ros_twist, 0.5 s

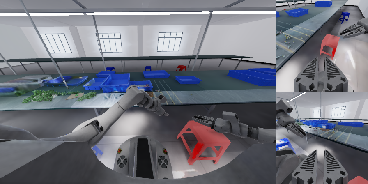R 189 -416 74, 71 60 -37, 64 -77 0, 27. L 236 -195 77, 33 -62 -71, -88 -47 0, 26. Base. Camera -239 26 568, 86 2 -51, 1 -100 -1

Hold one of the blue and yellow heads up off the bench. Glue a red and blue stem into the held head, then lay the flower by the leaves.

right_twist: {linear: {x: 0.000, y: 0.000, z: 0.000}, angular: {x: 0.00, y: 0.00, z: 0.00}}
right_gripper: {position: 0.028}
left_twist: {linear: {x: 0.000, y: 0.000, z: 0.000}, angular: {x: 0.00, y: 0.00, z: 0.00}}
left_gripper: {position: 0.026}
cmd_vel: {linear: {x: 0.049, y: 0.005}, angular: {z: 0.000}}
